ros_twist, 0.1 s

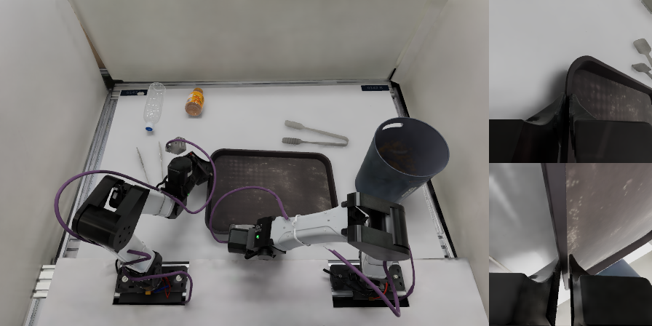R 121 -71 37, 47 -10 -88, 88 -5 48, 7. L 352 155 58, 88 -25 -40, 6 -78 62, 8. Camera -179 21 945, 52 2 -86, 0 -100 -2

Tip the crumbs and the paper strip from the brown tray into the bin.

right_twist: {linear: {x: -0.004, y: -0.003, z: -0.021}, angular: {x: -0.02, y: -0.02, z: 0.00}}
right_gripper: {position: 0.000}
left_twist: {linear: {x: 0.000, y: -0.010, z: -0.023}, angular: {x: 0.04, y: 0.00, z: -0.03}}
left_gripper: {position: 0.000}
